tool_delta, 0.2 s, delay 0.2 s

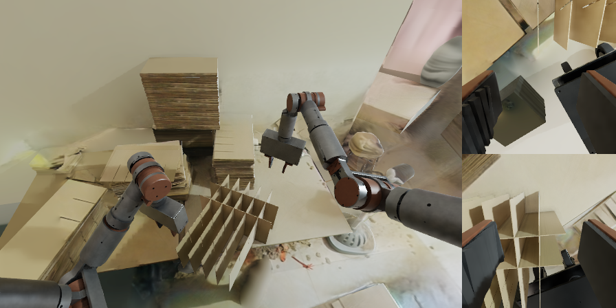R 184 633 574, 0 100 1, 88 0 -48, 47. L -190 635 324, 1 100 0, 88 -1 -48, 47. Base. Camera 989, 0 70 71, 100 0 0

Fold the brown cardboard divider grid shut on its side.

R500500528500500500499 L500500528500500500499 B500500500
